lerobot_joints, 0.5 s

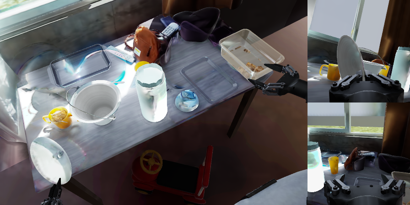R joints -97 61 72 135 40 -35 -28, 419 -331 249, 93 25 -26, 26 -96 2, 90. L joints 92 -43 -45 -81 -69 -18 55, 438 414 123, 84 -53 12, -54 -81 25, 6. Camera 95 171 857, 53 -19 -83, -44 -89 -8
{"right_j1.pos": -97.0, "right_j2.pos": 61.2, "right_j3.pos": 71.5, "right_j4.pos": 134.5, "right_j5.pos": 39.7, "right_j6.pos": -35.3, "right_j7.pos": -27.5, "right_grip.pos": 100, "left_j1.pos": 92.2, "left_j2.pos": -42.9, "left_j3.pos": -45.3, "left_j4.pos": -80.8, "left_j5.pos": -69.4, "left_j6.pos": -18.3, "left_j7.pos": 54.7, "left_grip.pos": 7}

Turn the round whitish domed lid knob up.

{"right_j1.pos": -97.0, "right_j2.pos": 61.2, "right_j3.pos": 71.5, "right_j4.pos": 134.5, "right_j5.pos": 39.7, "right_j6.pos": -35.3, "right_j7.pos": -27.5, "right_grip.pos": 100, "left_j1.pos": 83.8, "left_j2.pos": -50.5, "left_j3.pos": -40.5, "left_j4.pos": -72.6, "left_j5.pos": -81.3, "left_j6.pos": -10.0, "left_j7.pos": 63.1, "left_grip.pos": 0}
